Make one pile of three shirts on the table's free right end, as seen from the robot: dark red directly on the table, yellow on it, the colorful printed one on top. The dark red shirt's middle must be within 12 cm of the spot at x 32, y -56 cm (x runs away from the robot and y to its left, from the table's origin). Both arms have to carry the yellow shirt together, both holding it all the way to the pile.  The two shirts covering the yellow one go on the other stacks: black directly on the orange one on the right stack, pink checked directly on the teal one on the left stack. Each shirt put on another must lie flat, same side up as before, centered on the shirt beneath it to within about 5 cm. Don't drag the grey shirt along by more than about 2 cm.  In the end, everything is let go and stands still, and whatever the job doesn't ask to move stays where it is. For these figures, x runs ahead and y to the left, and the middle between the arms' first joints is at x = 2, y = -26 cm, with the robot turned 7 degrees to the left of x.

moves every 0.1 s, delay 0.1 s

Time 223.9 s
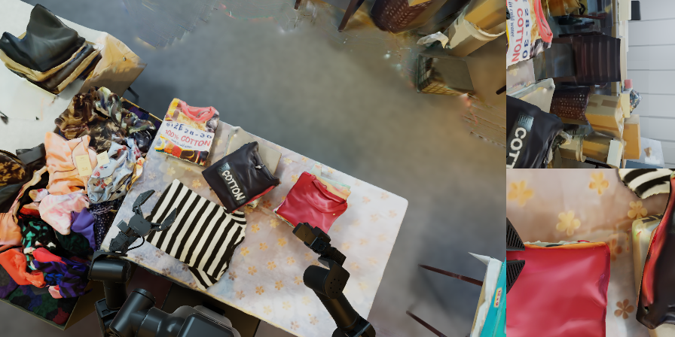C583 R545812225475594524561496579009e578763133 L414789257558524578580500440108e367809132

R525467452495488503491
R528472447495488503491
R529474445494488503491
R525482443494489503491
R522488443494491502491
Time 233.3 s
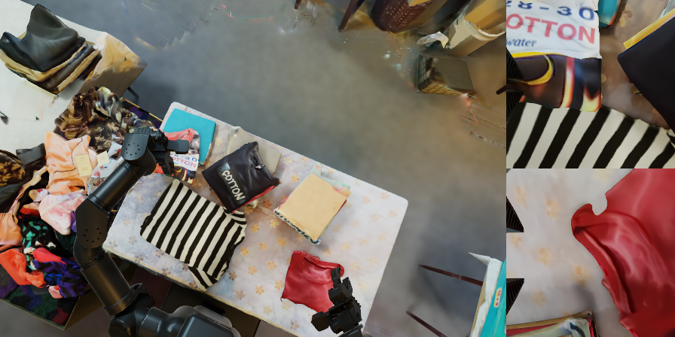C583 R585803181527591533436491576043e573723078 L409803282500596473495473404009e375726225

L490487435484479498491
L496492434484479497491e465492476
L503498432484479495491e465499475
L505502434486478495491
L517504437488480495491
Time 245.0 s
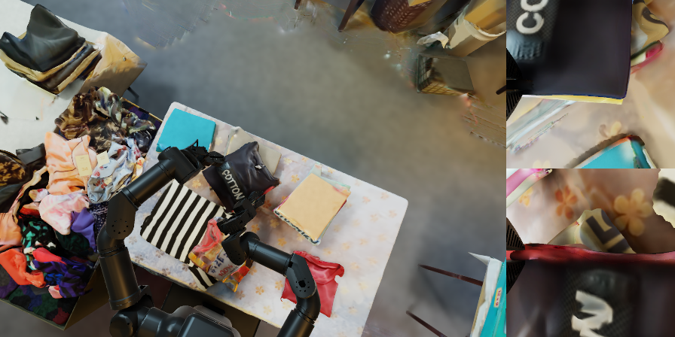C583 R506829260546576546446482582009e541755180 L460824298548587513446517583009e391733231

R504458501500499500491 L499469502498498499491
R506443503 L501458502499498498491
R520444502502497500491 L514458498498496497491
R534453499502495499491 L526464492496495497492
R553470492500495499491e545472466 L544475484495495495491
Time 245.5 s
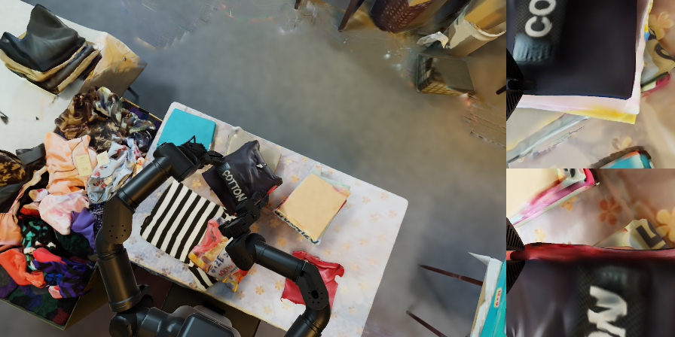C583 R509811259545576547443484581009e547745178 L461811297549586510443523579009e393727230

R562480490500494499491e548477457 L551483481495493494491
R568488487500494498491 L556490477494493494491
R567492486500494499491 L555494477493493494491
R567495486499495499491 L555498477494494494491
R567495486499495499491 L555500478495494494491
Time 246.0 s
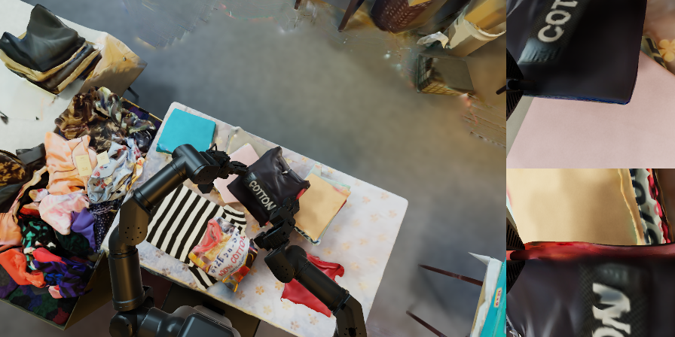C583 R542803253539576551432487572009e571736153 L490803284557582506437538568009e406728230

R568498486499495498491e522506452 L556502477494493493491
R569500486500495498491e518509455 L557503477494493493491
R566505487500495499491 L555506477495494494491
R565506486499495499491 L555507476495494493491
R555512488499496499491 L546514480496494494491
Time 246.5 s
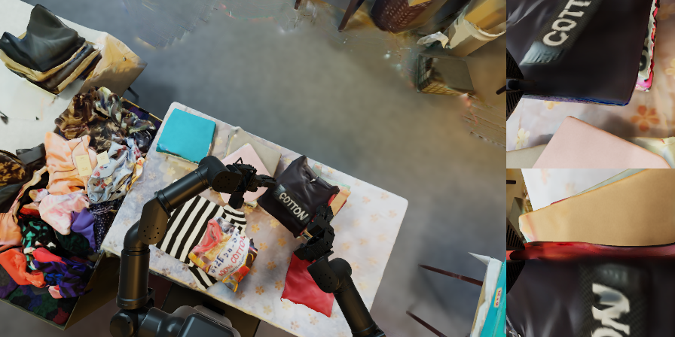C583 R572804247535576554424489564009e581737133 L517805273564577505435551557009e416733230

R547518490500498499491 L538520484497495495491
R527526494 L522527490498498497491
R513532496e501516500 L509531495
R504527499e500515502 L501527500
R503520500 L500520501
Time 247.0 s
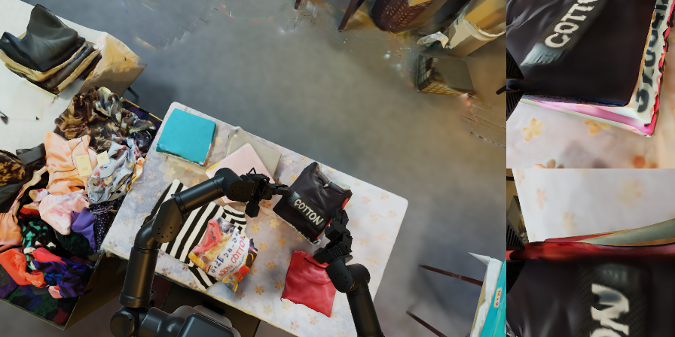C583 R590816243533577555421491560009e583741127 L533818266569572506435558550009e423742229

R502508501500500499521 L501509501500499500521
R502502501500500499521 L500503501500499500521
R502499501500500500517 L500500501500500500517
R500499501500500500507 L501499501500500500507
L501499501
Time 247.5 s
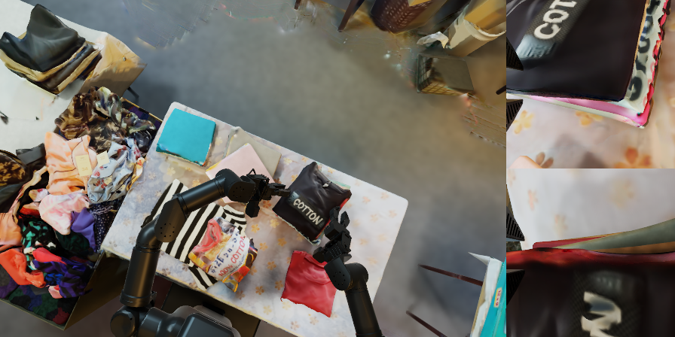C583 R591820243533577555421491561028e583743127 L532822266569573506435557550028e424744229

L501498501
L501499501
hold
hold
hold
